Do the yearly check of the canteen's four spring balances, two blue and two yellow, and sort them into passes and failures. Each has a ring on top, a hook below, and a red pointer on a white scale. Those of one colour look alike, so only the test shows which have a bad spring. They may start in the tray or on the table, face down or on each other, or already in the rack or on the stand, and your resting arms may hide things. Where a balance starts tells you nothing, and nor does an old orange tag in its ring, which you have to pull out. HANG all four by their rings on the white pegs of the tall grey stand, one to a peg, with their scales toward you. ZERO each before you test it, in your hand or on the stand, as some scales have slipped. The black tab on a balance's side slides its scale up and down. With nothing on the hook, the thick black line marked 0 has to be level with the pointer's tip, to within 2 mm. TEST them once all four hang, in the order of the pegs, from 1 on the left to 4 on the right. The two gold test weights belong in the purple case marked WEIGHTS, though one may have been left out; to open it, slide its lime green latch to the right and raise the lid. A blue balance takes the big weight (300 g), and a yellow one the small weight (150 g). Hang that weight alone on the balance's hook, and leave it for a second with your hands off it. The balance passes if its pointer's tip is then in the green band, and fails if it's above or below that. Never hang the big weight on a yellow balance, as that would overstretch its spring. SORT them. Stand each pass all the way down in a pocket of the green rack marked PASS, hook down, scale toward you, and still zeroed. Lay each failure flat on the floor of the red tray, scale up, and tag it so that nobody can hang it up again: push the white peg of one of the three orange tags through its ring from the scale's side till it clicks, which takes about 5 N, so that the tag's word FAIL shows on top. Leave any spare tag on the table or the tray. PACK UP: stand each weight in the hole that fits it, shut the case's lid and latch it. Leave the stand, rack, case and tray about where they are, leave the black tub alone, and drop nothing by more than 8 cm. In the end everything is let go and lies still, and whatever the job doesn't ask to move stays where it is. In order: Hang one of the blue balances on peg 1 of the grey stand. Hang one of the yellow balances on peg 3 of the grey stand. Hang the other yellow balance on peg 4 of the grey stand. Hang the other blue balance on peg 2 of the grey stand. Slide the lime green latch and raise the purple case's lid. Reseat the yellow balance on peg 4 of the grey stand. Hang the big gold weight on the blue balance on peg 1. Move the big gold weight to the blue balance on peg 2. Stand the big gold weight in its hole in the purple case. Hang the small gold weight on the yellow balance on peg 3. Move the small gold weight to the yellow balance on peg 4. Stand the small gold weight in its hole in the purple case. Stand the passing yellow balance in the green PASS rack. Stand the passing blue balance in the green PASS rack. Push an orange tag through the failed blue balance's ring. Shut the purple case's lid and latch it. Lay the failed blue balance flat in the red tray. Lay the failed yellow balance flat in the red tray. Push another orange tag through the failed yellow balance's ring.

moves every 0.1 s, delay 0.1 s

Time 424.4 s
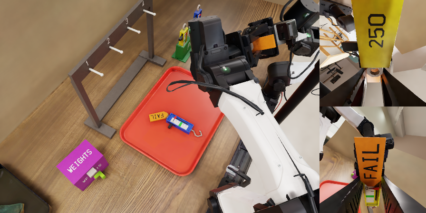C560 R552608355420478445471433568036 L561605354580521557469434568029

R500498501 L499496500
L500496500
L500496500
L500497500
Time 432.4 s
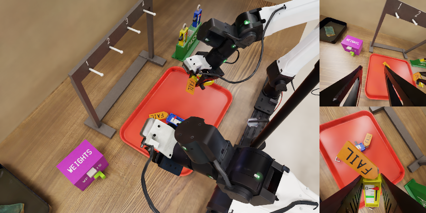C560 R530668372452587488456489589036 L493635304432554549543476587047

R479518510502512484490 L476514475488493523500
R480519509502512483490 L480512477489494519500
R479520509502513483490 L484511482490495516500
R479520509503513483490 L491508489492497510500
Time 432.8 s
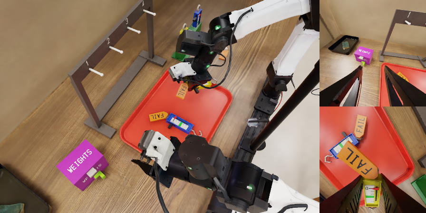C560 R526679375475597493464497593036 L485638298416537540540492591047

R479521509503513483490 L496506494494499504500
R480522508503511486490 L498503496495499502500
R483521507502509489490 L498501497497499501500
R487513505502507493490 L498501498
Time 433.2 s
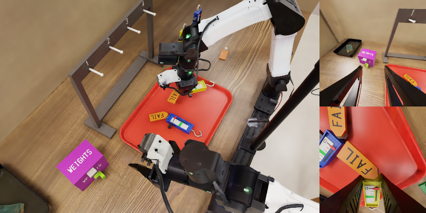C560 R522689377497600497474502596036 L484639296414535537539498592047

R489510504501505498490 L498501498
R490507503501504501490 L499501499
R493507502501503501490
R494508502
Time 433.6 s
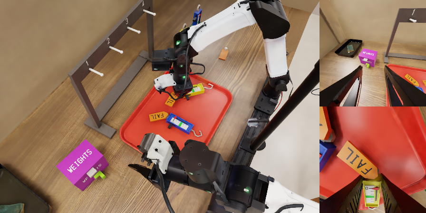C560 R521694378503600498477503597036 L484639296413534536538499592047

R495507502
R497507502
R499508502
R500509502
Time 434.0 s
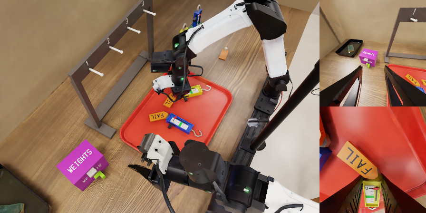C560 R519697378501600498478502597036 L484639295413535536538500592047

R502510502
R503508502
R503507502
R504507502
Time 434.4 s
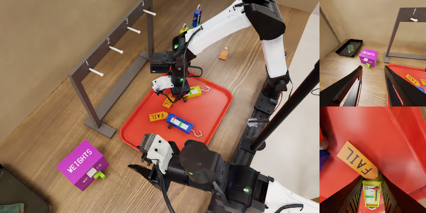C560 R519698378501600498478502597036 L484639295413535536538500592047

R503507502
R504507501
R503507501
R504507501
R504506502
R504507502
R503506501
R504507501
R504507501
R504507501
R504507501
R504507502
R504506502
R504506501
R504507501
R504506501
R504506501
R504506501
R504506502
R504507502
R504507501
R504506501500501498518
R504506501500501498518
R504505501500501498512
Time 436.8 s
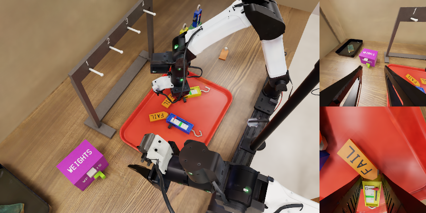C560 R519698378500600498478502598047 L484639295413535536538500592047

R503504502
R503504502
R503504501
R499489502501501501500
R496475502501501503500
R492461502501501505500
R488461502500501506500
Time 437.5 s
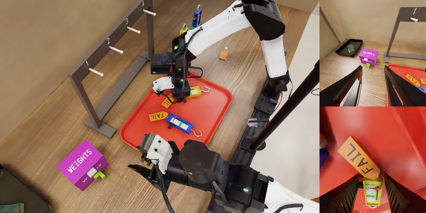C560 R521698378505600499479502598053 L484639295413535536538500592047

R485449506501503514500
R490442511502505518500
R495444513502506517500
R506452519503509518500
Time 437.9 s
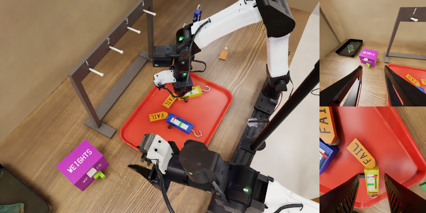C560 R520688379496600500481499598053 L484639295413535536538500592047

R514460523504512519500
R520460526504514521500
R519457527505515523500
R519458527505515523500
